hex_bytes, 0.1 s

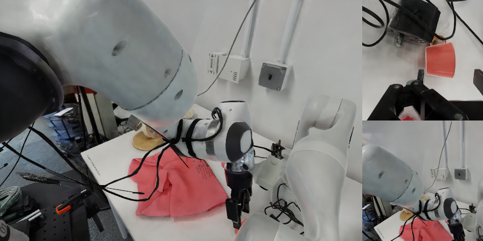R 178 535 309, 13 93 -35, -59 -22 -78, 69. Camera 598, 0 53 84, 100 0 0

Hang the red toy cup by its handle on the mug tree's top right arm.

80B80382A8077FC7F6326
